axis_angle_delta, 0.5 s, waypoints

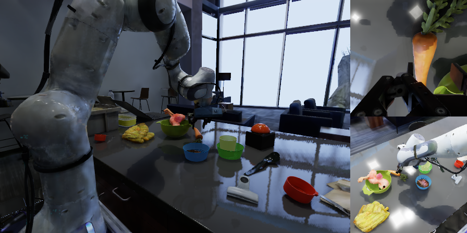R 673 81 84, 28 33 -90, -74 67 1, 54. Camera -110 -447 345, 73 65 -21, 67 -75 -2

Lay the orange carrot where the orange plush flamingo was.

position: 2.3 1.8 -5.0; rotation: 0.38 -0.92 -0.08 1.0; gripper: 5.3
